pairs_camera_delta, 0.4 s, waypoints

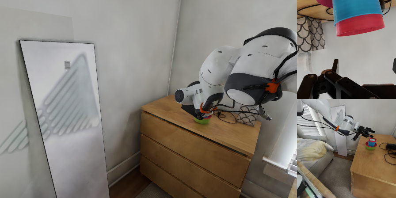R 402 6 1034, 70 6 71, -61 -47 64, 89. Camera 516, 7 -93 -36

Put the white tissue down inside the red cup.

position x=-13 y=-55 z=-43 rotation rx=-0.1 ry=+0.3 rz=-0.2
